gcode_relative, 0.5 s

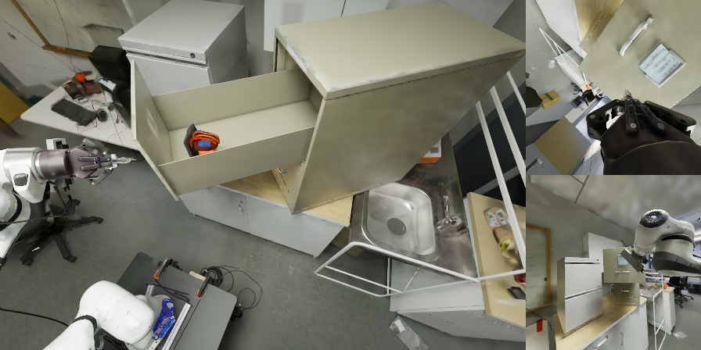R 362 48 738, 64 -72 -28, 62 25 75, 0. Camera 158 -443 1224, 51 21 -83, 38 -92 0

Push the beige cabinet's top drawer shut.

G91 G1 X15.4 Y2.8 Z-3.5 A-3.4 B-0.2 C5.0 S0.0
